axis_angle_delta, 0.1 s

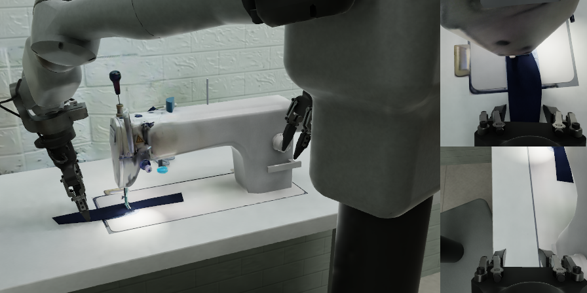R 328 -202 141, 15 35 -93, 92 -39 0, 54. L 605 152 15, -10 -22 -97, -90 43 0, 62. Camera -355 661 561, 68 -64 -35, -69 -72 0

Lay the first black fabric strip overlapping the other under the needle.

right position: 0.0 0.0 0.0; rotation: -0.74 0.21 0.64 0.1; gripper: 5.4
left position: 0.0 0.0 0.0; rotation: -0.84 -0.06 -0.55 0.1; gripper: 6.1
